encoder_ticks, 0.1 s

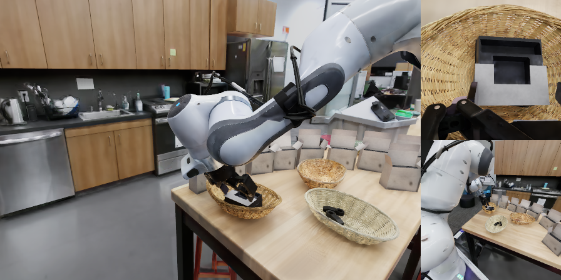R joints -14 29 48 -107 -53 101 -56, 558 155 59, 6 -55 -83, -93 -34 16, 88. Camera 77 516 423, 84 -45 -31, -47 -88 1
1890,2383,2591,836,1442,3198,1415,88

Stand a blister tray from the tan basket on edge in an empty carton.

1883,2382,2592,829,1442,3213,1415,87
